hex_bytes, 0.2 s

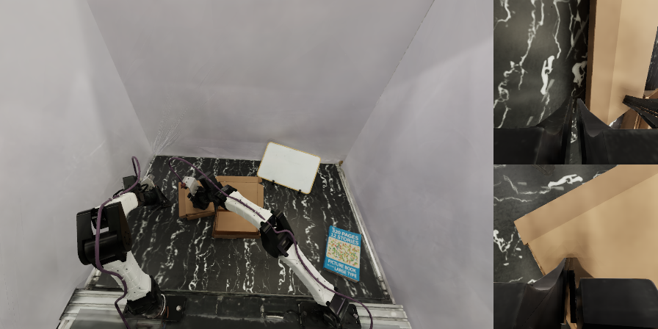R -220 822 505, -78 59 20, 26 1 97, 3. L -337 822 509, 36 72 60, 79 -58 22, 3. Camera 887, 2 73 68, 100 -3 0

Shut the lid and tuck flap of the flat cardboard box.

7EC7FC80C800800800FBD7FA7F980A8027F17FBF7C
